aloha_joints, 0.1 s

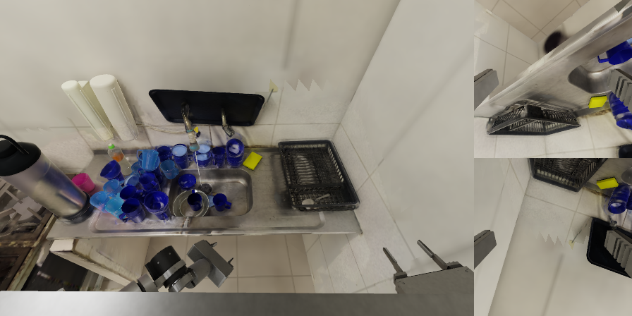R joints 41 -106 -56 -118 98 38 66, 256 -436 557, 93 1 -36, -13 95 -30, 78. L joints -89 -98 -48 71 19 -40 -9, 331 51 274, 51 -30 -80, 63 77 12, 78. Torso joints 338. Base. Camera 81 -2 1109, 66 0 -75, 1 -100 0
[-1.547, -1.702, -0.844, 1.232, 0.337, -0.691, -0.157, 0.99, 0.716, -1.851, -0.969, -2.061, 1.706, 0.670, 1.145, 1.00, 0.338, 0.000, 0.000, 0.000]

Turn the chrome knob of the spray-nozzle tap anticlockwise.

[-1.547, -1.702, -0.844, 1.232, 0.337, -0.691, -0.157, 1.00, 0.716, -1.851, -0.969, -2.061, 1.706, 0.670, 1.145, 0.98, 0.338, 0.009, 0.004, 0.001]
